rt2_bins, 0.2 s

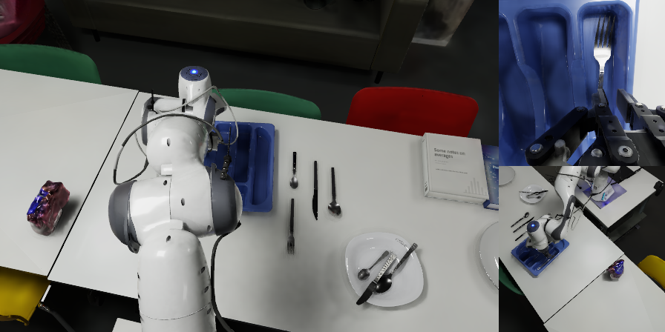R 698 225 83, 1 8 -100, -11 99 7, 19. Camera 12 -95 1110, 53 12 -84, 22 -98 0

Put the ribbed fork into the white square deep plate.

0 128 128 128 128 127 128 201
